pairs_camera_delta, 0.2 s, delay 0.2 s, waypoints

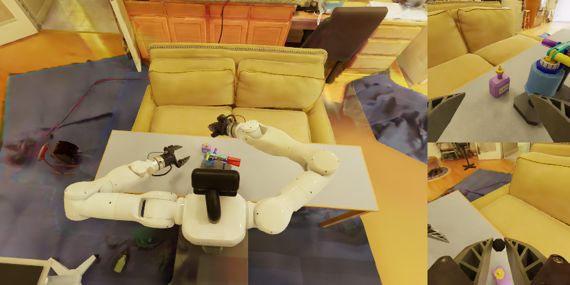R -16 -86 1204, -67 -16 73, 66 -59 47, 13. L -169 60 1269, 71 -30 64, 63 68 -38, 79. Camera 1500, 0 -49 -87

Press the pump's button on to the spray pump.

R: position x=-28 y=+0 z=+62 rotation rx=-8.2 ry=+11.2 rz=+10.7 grip=-13 | L: position x=+0 y=+0 z=+0 rotation rx=+0.1 ry=-0.3 rz=+0.2 grip=+1
